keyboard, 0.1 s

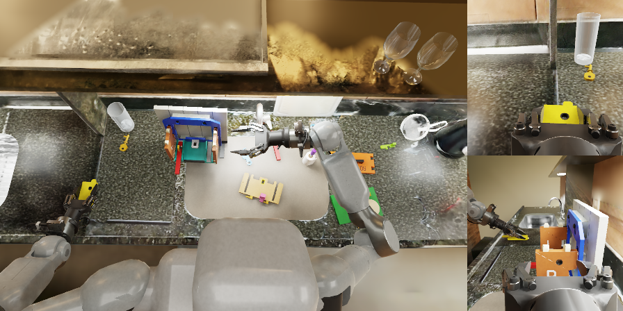R 12 1001 404, -97 26 3, 3 -1 100, 76. L -522 1157 286, 4 49 87, 100 0 -4, 55. Camera 1217, 1 94 33, 100 -1 0

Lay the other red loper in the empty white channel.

R> x1 L> d1 f2 s1 x12
